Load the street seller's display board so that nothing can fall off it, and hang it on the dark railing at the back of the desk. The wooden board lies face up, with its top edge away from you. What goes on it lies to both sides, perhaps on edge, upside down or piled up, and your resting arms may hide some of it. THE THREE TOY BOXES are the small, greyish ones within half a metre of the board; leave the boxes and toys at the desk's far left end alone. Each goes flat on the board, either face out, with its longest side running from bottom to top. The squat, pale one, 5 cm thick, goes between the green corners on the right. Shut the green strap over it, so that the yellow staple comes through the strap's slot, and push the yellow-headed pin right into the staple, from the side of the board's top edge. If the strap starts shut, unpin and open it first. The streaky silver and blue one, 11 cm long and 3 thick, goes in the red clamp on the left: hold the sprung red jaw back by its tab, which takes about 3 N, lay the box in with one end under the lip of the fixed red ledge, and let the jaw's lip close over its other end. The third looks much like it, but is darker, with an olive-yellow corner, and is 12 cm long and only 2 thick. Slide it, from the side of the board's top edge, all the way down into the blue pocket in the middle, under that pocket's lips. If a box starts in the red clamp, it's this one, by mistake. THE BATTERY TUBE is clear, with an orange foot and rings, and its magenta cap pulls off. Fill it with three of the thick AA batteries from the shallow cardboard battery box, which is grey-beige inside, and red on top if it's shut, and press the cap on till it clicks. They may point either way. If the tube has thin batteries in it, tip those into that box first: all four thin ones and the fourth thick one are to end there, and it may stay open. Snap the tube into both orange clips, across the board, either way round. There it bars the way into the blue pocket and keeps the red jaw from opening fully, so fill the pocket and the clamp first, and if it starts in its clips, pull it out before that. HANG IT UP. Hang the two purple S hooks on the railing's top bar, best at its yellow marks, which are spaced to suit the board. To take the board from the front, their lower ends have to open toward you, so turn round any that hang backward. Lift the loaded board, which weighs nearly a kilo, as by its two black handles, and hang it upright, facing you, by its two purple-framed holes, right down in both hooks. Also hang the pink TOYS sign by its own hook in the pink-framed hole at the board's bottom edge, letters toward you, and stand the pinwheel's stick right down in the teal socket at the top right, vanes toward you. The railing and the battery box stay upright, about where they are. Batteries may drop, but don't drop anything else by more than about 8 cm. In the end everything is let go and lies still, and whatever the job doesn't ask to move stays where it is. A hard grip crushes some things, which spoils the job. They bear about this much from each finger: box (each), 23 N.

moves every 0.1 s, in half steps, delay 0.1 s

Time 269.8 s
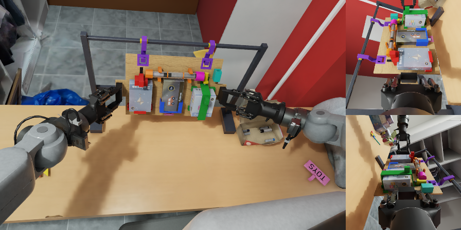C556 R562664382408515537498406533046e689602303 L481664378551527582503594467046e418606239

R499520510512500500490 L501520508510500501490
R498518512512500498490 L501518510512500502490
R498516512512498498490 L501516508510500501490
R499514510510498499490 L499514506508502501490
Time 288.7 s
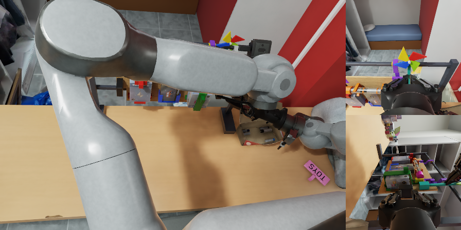C556 R570669387408501539500400503031e686605310 L555634395493557582600500508007e474566319

L502514500
L500516500e505492497
L500514498e505490497
L500510498
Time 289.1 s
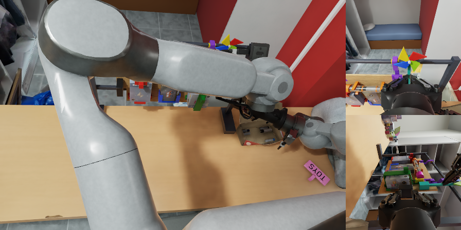C556 R570669387408501539500400503031e686605310 L556636395493557582600500508007e475566320

L500510500
L502510500
L502510498
L500512500
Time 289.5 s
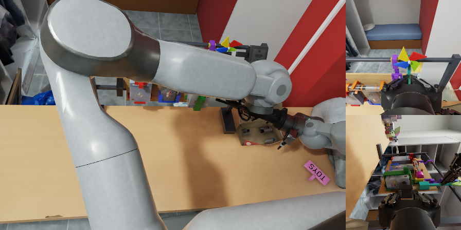C556 R570669387408501539500400503031e686605310 L556638395493557582600500508007e475566320

L500512500
L500512498
L502512498
L502512500
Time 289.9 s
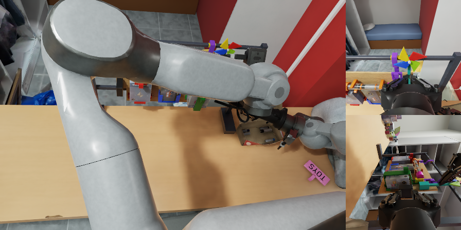C556 R570669387408501539500400503031e686605310 L556640395493557582600500508008e475567320

L500512500
L500510500
L500508498
L502504498
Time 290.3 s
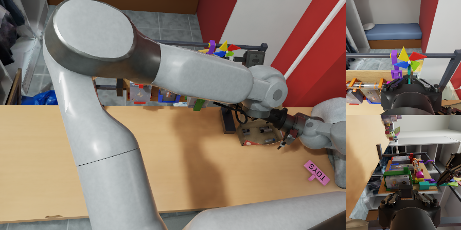C556 R570669387408501539500400503031e686605310 L555641395493557582600500508008e475568321

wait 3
L500502500500500498514
L500502500500500498509
L500502500500500500506
hold
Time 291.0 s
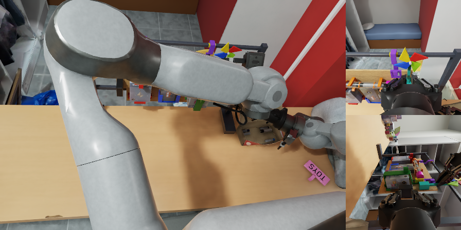C556 R570669387408501539500400503031e686605310 L556642395494557582600499508016e476568321

hold
hold
L499494494
L500488486
L503484480
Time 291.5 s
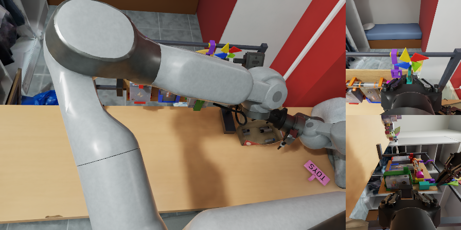C556 R570669387408501539500400503031e686605310 L556642394494557582600499508016e475568321

L502480482
L502480482500500498514
L502480482500500498514
L502488488500500500510e499482490
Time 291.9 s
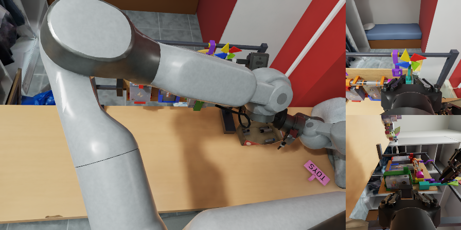C556 R570669387408501539500400503031e686605310 L556638390494557582600499508027e475565319

L501494496e501486492
hold
hold
hold
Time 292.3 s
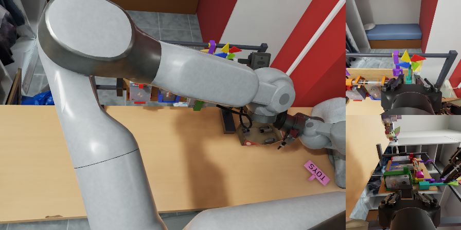C556 R570669387408501539500400503031e686605310 L556637390494557582600499508029e472564317

hold
L488514496496506501500e481502493
L452556481485518508500e439508475
L410608451468526512500e397518453
L400640409456530508500e382526437
L419634384454528500500e394530435
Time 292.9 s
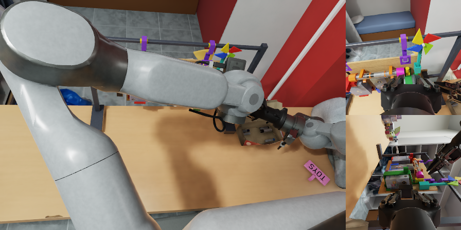C556 R570669387408501539500400503031e686605310 L543656380505572569599504489029e460567311

L449592404466518497500e430522452
L478538457486506500500e473510480
L495508489
hold
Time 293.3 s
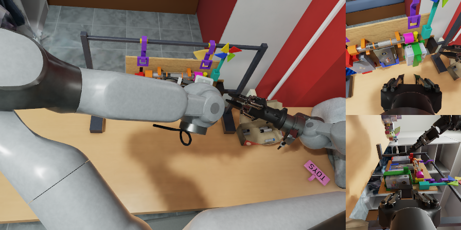C556 R570669387408501539500400503031e686605310 L537668368510581557598501481029e449570304

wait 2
L494506501498500498500e493504495
L477518503493496491500e474514482
L449538507486488484500e452526465
L424554506481480475500e439536447
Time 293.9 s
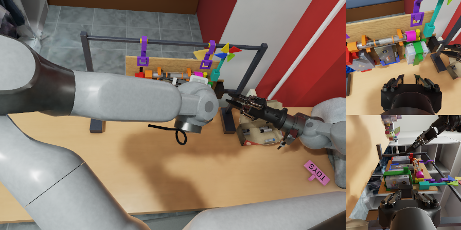C556 R570669387408501539500400503031e686605310 L533671368515584553598493484029e443573299

L407568499476474468500e427546429
L395580487473470462500e423556415
L392586475474468456500e425562399
L390588460474464452500e433564388
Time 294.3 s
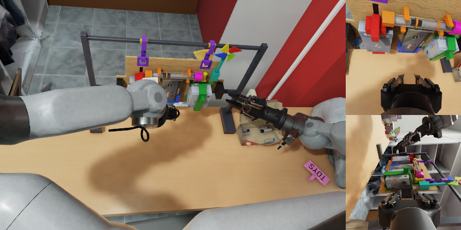C556 R570669387408501539500400503031e686605310 L515686365530586542593464506029e430584283

L396584447475462448500e444564381
L406578438479460449500e456564379
L416570434483460451500e470560383
L431558434486464456500e482552395
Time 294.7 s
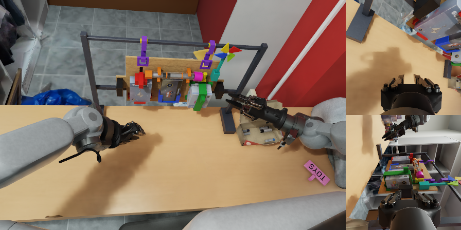C556 R570669387408501539500400503031e686605310 L499699355549577540572438532029e420595262

L444546442489470464500e492542410
L460534454494476473500e497530433
L476520472496484485500e500518460
L488510488499494496500e500508484
